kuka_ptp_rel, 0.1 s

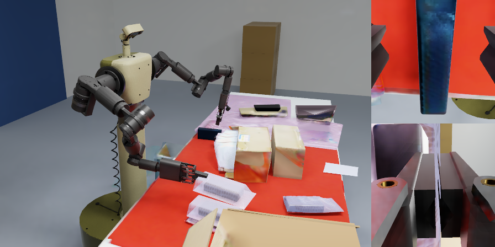R joints -23 72 -49 -99 -27 101 47, 553 -364 151, 100 2 -5, 5 -1 100, 2. L joints -136 -65 132 -96 -58 120 -54, 410 406 125, -18 -2 -98, 9 -100 0, 58. Camera 949 -1675 896, -32 88 -34, 94 34 0

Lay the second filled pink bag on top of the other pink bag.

R: PTP_REL {A1 -0.11, A2 -2.85, A3 -0.43, A4 -0.17, A5 -2.01, A6 -1.36, A7 0.99}
R: GRIP(0.0)
L: GRIP(59.9)
